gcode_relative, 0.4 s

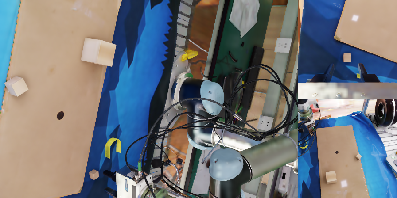R 387 275 66, 0 0 -100, 30 -95 0, 51. Camera 1072 -73 656, -81 10 -58, -59 -17 79

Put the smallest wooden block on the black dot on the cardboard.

G91 G1 X0.5 Y0.0 Z-33.9 A0.0 B0.0 C0.0 S50.1
